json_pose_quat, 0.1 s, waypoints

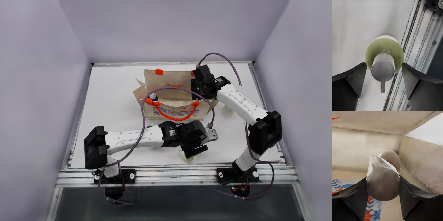R 371 -126 176, 58 4 -81, 8 -100 1, 47. L 104 -71 151, 15 -55 -82, -96 -27 0, 60. Camera -167 50 963, 50 0 -87, -1 -100 0
{"right": {"position": [0.371, -0.126, 0.176], "rotation": [0.008, -0.951, -0.037, -0.306], "gripper": 0.047}, "left": {"position": [0.104, -0.071, 0.151], "rotation": [0.183, 0.759, -0.577, 0.239], "gripper": 0.060}}

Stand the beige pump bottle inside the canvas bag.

{"right": {"position": [0.370, -0.126, 0.172], "rotation": [0.003, -0.955, -0.035, -0.295], "gripper": 0.064}, "left": {"rotation": [0.181, 0.761, -0.574, 0.242], "gripper": 0.020}}
